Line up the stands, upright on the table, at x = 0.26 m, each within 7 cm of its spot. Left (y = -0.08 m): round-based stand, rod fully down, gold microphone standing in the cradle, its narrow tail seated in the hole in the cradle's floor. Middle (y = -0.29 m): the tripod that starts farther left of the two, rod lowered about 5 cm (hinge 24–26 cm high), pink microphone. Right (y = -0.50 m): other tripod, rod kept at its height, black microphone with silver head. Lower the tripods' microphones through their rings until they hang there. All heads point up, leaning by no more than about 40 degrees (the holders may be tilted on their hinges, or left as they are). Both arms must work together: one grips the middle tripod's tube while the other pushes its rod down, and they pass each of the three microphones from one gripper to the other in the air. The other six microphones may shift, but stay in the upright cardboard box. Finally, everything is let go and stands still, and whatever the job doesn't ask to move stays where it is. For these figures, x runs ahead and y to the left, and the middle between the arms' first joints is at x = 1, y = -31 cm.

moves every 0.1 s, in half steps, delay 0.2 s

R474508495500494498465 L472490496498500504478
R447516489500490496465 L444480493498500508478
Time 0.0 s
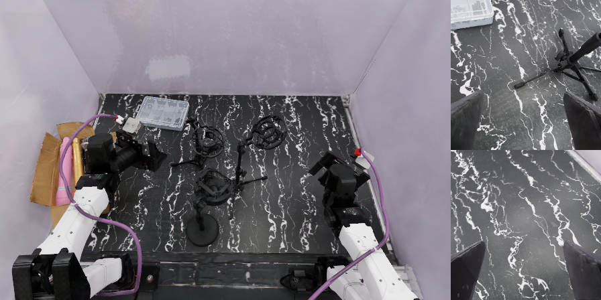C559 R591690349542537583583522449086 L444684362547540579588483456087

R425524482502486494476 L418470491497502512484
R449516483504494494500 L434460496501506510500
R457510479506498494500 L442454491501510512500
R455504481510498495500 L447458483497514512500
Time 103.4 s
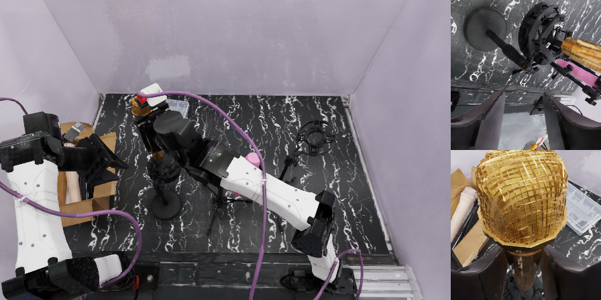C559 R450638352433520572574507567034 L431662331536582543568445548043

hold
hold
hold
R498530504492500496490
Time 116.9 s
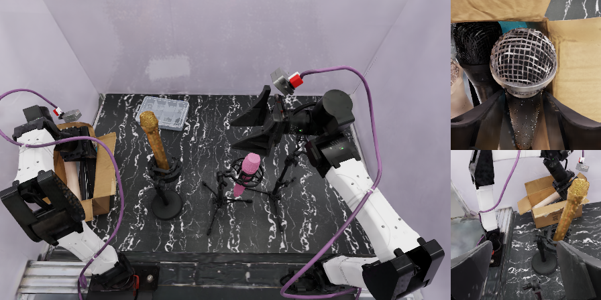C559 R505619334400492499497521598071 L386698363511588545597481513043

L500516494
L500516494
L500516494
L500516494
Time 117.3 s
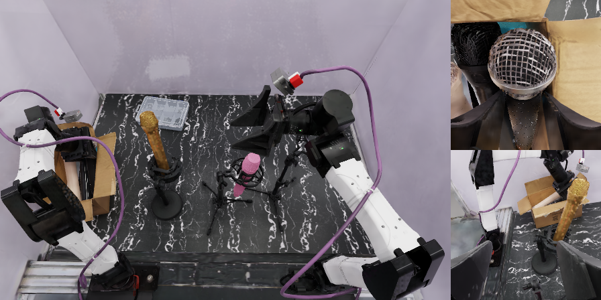C559 R505619334400492499497521598071 L386698363511588545597481513042

L500514494
L500514494
L500514492
L500514494
L500514492
L500514492
L500514492
L500516494
L500516494
L500516494494500500460
L500516494494500500460
L500514494494500500465
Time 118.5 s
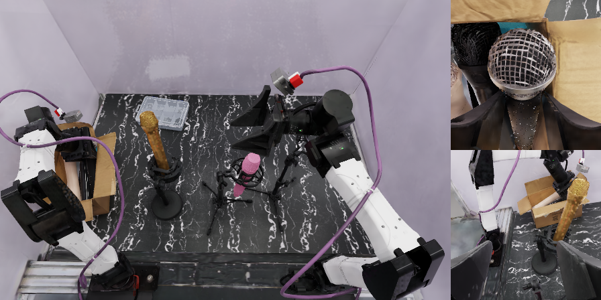C559 R505619334400492499497521598071 L386699363511588546597481513039

L500514494496500498465
L500514496496500498465
L500490496
L496468494
L494432494
L490398493
L490364493
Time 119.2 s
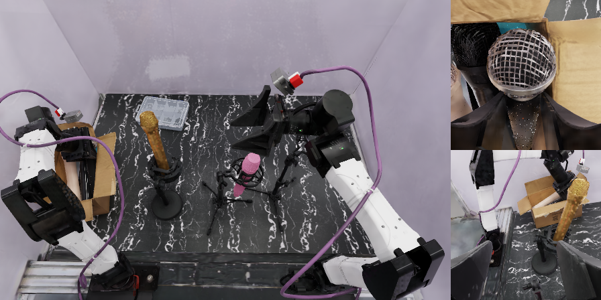C559 R505619334400492499497521598071 L386699363512589544597480513036

L492342492
L513348477504506498490
L532364460504512492490
L559394441505520486490
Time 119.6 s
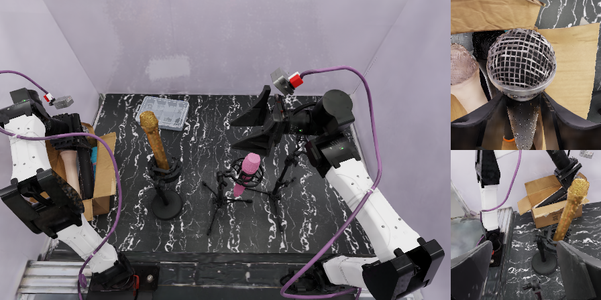C559 R505619334400492499497521598071 L384682366510589545598482513036

L580412438509526482490
L592420439515530481490
L602410440525532483490
L606402436531534484490
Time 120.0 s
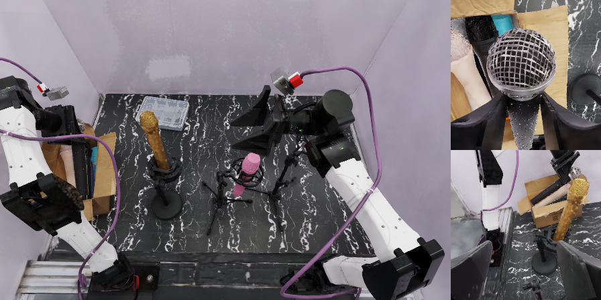C559 R505619334400492499497521598071 L388672362516589543598479507036

L612404438533536484490
L589420455529530486490
L589430457527530486490
L591436455527532484490
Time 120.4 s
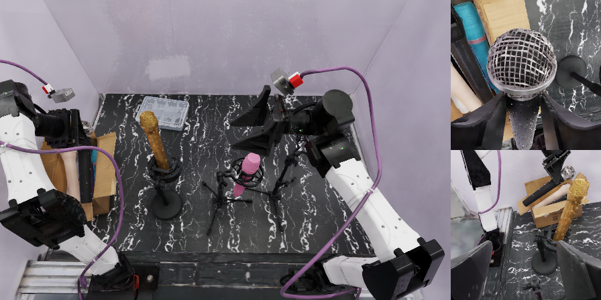C559 R505619334400492499497521598071 L399665354526585547596474493036

L601434444529536484490
L587432453527530486490
L589428451531530486490
L593432449529532484490
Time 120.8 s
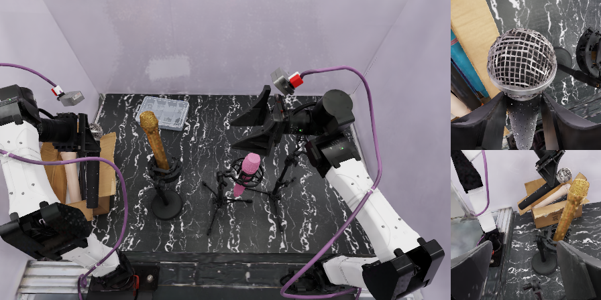C559 R505619334400492499497521598071 L409661349536580548593470480036

L604438442529536480490
L610432438531538480490
L612430438533538478490
L610432442531538478490
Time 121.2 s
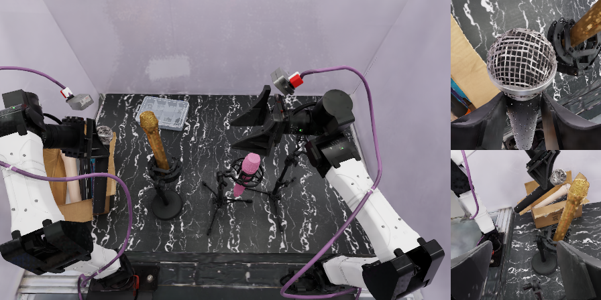C559 R505619334400492499497521598071 L419657343545575548589468466036

L611434444531540478490
L613436448529540478490
L607438450529538478490
L607434456529538476490
